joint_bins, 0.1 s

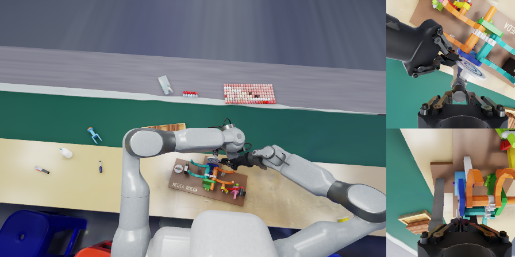R joints 59 34 -118 107 -108 6 30, 429 -85 156, 12 69 -72, -99 17 0, 5. L joints -55 -89 89 -86 -18 9 69, 476 -66 210, 19 8 -98, -39 92 0, 26. Camera 69 37 1256, 44 2 -90, 8 -100 1

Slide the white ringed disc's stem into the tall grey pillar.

128 128 128 127 128 128 128 0 128 128 128 128 128 128 128 0
